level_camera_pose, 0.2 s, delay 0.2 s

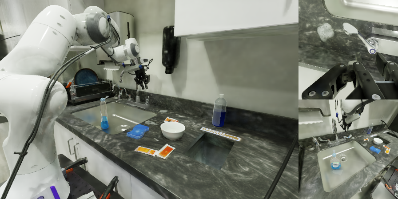R -35 213 1072, 27 96 1, -80 21 56, 30. Camera 375, 0 27 96, 100 1 0
R491553518527596501420521556030

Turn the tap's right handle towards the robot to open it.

R490550512526596498421523557088
